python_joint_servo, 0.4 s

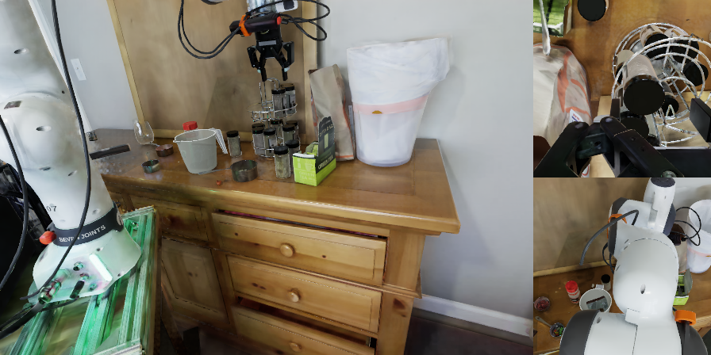R joints 10 0 14 -114 3 122 -21, 536 250 266, 10 12 -99, -70 71 1, 66. Camera 238 -591 373, 24 86 -44, 94 -32 -11
arm.servo_j([0.169, 0.003, 0.252, -1.983, 0.049, 2.122, -0.372])
arm.gripper.move(0.066)

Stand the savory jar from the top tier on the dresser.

arm.servo_j([0.165, 0.006, 0.248, -1.997, 0.056, 2.159, -0.442])
arm.gripper.move(0.065)
